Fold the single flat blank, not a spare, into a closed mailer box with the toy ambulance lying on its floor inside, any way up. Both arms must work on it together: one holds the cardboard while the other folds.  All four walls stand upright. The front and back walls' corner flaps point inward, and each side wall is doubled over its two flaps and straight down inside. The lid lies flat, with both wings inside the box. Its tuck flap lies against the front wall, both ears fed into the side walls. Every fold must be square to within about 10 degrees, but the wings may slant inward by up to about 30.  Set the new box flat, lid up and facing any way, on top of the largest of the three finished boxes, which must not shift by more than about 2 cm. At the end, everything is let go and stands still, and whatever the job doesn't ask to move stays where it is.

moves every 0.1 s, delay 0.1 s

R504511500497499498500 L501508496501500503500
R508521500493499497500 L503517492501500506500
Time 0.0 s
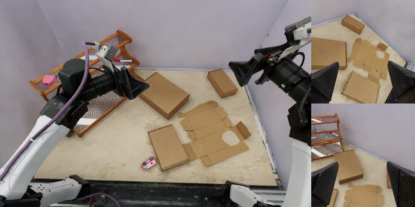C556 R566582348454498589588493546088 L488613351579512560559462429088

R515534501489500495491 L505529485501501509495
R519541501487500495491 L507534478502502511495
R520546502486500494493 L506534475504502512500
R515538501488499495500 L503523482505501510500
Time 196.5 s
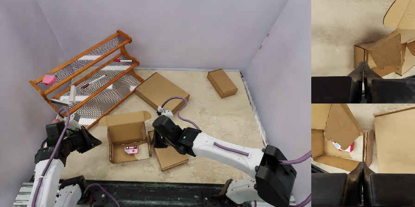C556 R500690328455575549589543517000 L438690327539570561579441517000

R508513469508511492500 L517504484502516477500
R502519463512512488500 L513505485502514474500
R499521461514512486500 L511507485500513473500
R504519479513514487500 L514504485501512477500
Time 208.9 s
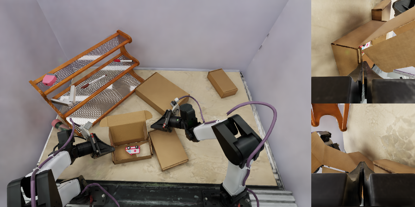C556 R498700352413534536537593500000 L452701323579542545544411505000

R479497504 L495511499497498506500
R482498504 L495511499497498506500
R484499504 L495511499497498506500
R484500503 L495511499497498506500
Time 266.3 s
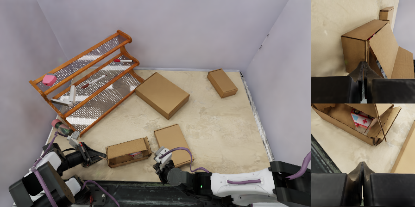C556 R500696303430540559568509573000 L443702315573541555542410513000

R465488517511503504500 L505489502503500493500
R464482519507503506500 L505489502503501493500
R469480516505503508500 L505490502503501493500
R475485515503503506500 L505491501502500494500
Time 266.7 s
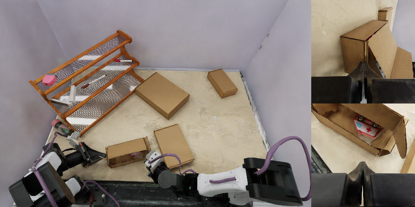C556 R493697306431537562567501574000 L443701315573540555540409512000

R479489512502502504500 L503493501502500496500
R480491512502502504500 L502495501
R480492511501501504500 L501497500
R481494509501501503500
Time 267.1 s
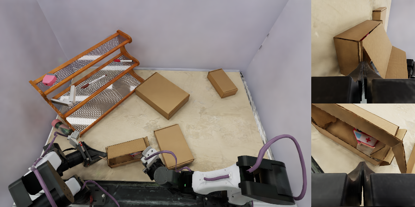C556 R489696309432535564569501573000 L444699316575536556536407510000

R480493508501500503500
R481492507501500504500
R484493507501501503500
R486494506501501503500
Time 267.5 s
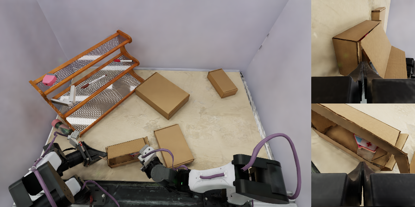C556 R487696310432535564569501572000 L444699316575535556536407510000

R487494505501501503500
R488494505501501503500
R489495505501501503500
R489494505501501503500
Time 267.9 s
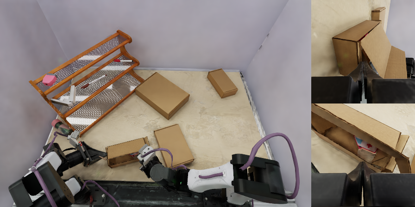C556 R487696311432535564569501572000 L444699316575535556536407510000

R489494505501501503500
R491494504501501503500
R494495503
R497497501
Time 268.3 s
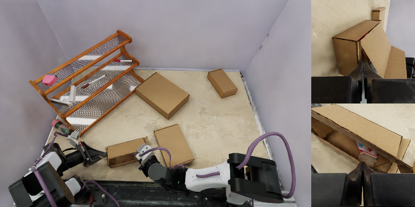C556 R484695312432534565569502572000 L444699316575535556536407510000

hold
hold
hold
hold
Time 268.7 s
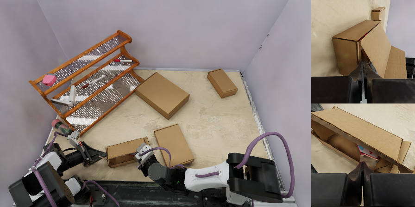C556 R484695312431532565569502572000 L444699316575535556536407510000

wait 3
L500501502
L501502504
L503504505
L505507505501499501500
L505508503
L502509502
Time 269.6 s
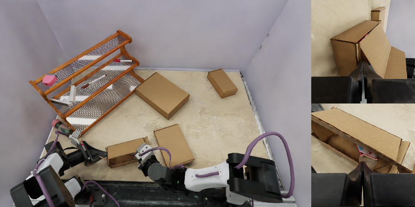C556 R484694312432532566570502572000 L446699316576535555536407510000

L500509503501499501500
L500512502
L501511500
L501510499500501501500
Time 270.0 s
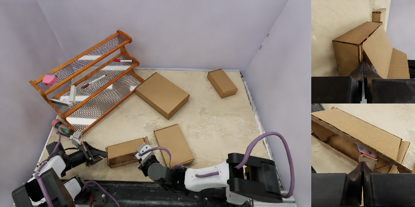C556 R484694312432532566570502572000 L446700317575534556535407510000

L501511498499501502500
L501511498
L500511498500501503500
L500511498500501504500
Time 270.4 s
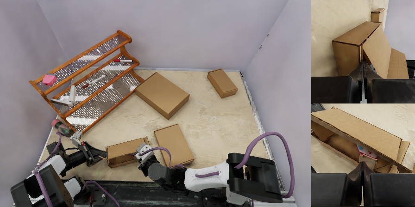C556 R484694312432532566570502572000 L446701317576533556533406511000

L500511498500501504500
L500511498500501504500
L500511498500501504500
L500510497500501504500
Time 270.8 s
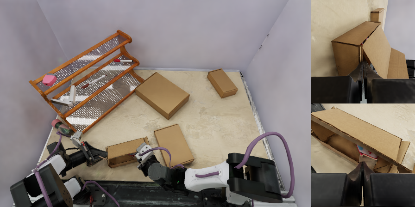C556 R484694312432532566570502572000 L446701317576532556532406511000

L500509497500500504500
L499509497499500505500
L499509497499500505500
L499509497498500505500
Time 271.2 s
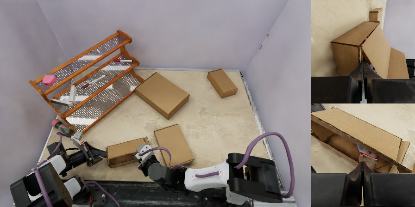C556 R484695312432532566570502572000 L447701317577531556531405509000

L499509497498500505500
L499509497498500504500
L499509497498500504500
L499509497498500504500
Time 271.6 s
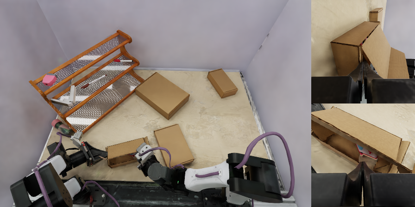C556 R484695312432532566570502572000 L447701317577531556532405509000

L499509497498500504500
L499509497498500504500
R496501500500502500500 L499509497498500504500
R492501501500505499500 L499509497498500504500
R479501499500508499500 L499509497498500504500
R468500495500510500500 L499509497498500504500
R466500496499509500500 L499509497498500504500
R471500500499509500500 L499509497498500504500
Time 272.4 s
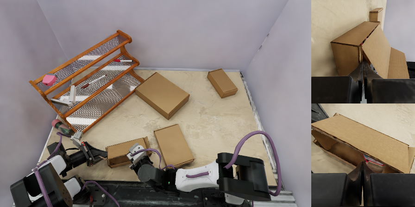C556 R476694312436532569573500568000 L447701317577531556532405509000

R484499509498508498500 L499509497498500504500
R490498513497508497500 L499509497498500504500
R496496514495507494500 L499509497498500504500
R499493515493507492500 L499509497498500504500
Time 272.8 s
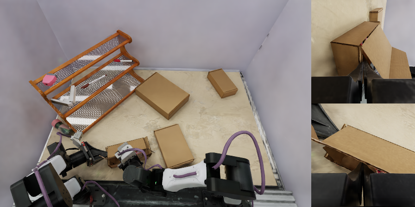C556 R468693313440534572577500564000 L447701317577531556532405509000

R502491518491507491500 L499509497498500504500
R503492518490507491500 L499509497498500504500
R503494518488506490500 L499509497498500504500
R502497516487505490500 L499509497498500504500
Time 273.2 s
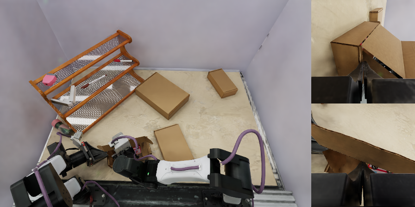C556 R465687319447541575581500558000 L447701317577531556532405509000

R500500516488504491500 L499509497498500504500
R500503515488504492500 L499509497498500504500
R501506509491502494500 L499509497498500504500
R501505505493502496500 L499509497498500504500
